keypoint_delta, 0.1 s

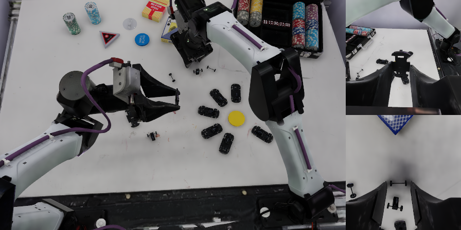R 61 786 511, -18 94 28, 85 1 52, 45. L 1 569 268, 99 -8 8, 8 0 -100, 28. Camera 803, 0 93 37, 100 0 0

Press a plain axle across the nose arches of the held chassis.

R500500500539500524461500476 L495500499497498529501499473
